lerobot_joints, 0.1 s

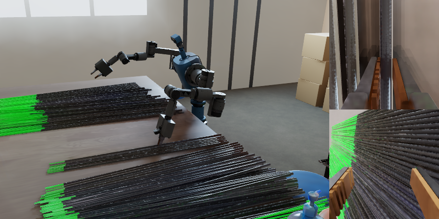R joints 28 67 -53 -122 -51 -64, 816 -371 165, 81 -4 -59, -57 -30 -76, 45. L joints -32 -2 -83 -89 81 1, 458 725 19, 30 4 -95, 14 -99 0, 9. Base. Camera 740 2208 770, -19 -92 -34, -98 20 0
{"right_j1.pos": 27.9, "right_j2.pos": 66.8, "right_j3.pos": -53.3, "right_j4.pos": -122.4, "right_j5.pos": -50.9, "right_j6.pos": -64.5, "right_grip.pos": 67, "left_j1.pos": -32.3, "left_j2.pos": -1.7, "left_j3.pos": -82.7, "left_j4.pos": -88.9, "left_j5.pos": 81.5, "left_j6.pos": 0.8, "left_grip.pos": 13, "forward.pos": 0.0, "left.pos": 0.0, "turn_left.pos": 0.0}

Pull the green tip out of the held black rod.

{"right_j1.pos": 27.9, "right_j2.pos": 66.8, "right_j3.pos": -53.3, "right_j4.pos": -122.4, "right_j5.pos": -50.9, "right_j6.pos": -64.5, "right_grip.pos": 68, "left_j1.pos": -34.4, "left_j2.pos": -1.3, "left_j3.pos": -82.4, "left_j4.pos": -88.6, "left_j5.pos": 83.6, "left_j6.pos": 0.8, "left_grip.pos": 0, "forward.pos": 0.0, "left.pos": 0.0, "turn_left.pos": 0.0}
